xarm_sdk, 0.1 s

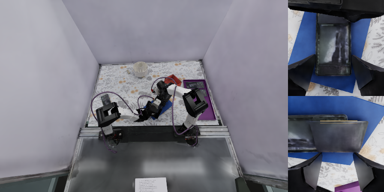R 260 -164 27, 11 11 -99, 79 -61 2, 65. L 192 -68 25, 63 -50 -59, -62 -78 0, 76. Camera -179 -20 952, 49 4 -87, -3 -100 -6
right.set_servo_cartesian([259.6, -164.2, 27.0, 178.8, -8.9, 52.2])
right.set_gripper_position(590)
left.set_servo_cartesian([192.4, -68.4, 25.2, 179.7, -53.6, -38.3])
left.set_gripper_position(696)

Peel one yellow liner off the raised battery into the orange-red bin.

right.set_servo_cartesian([263.2, -162.2, 28.2, 178.3, -9.5, 51.8])
right.set_gripper_position(584)
left.set_servo_cartesian([191.6, -68.4, 21.3, 180.5, -53.0, -39.4])
left.set_gripper_position(524)
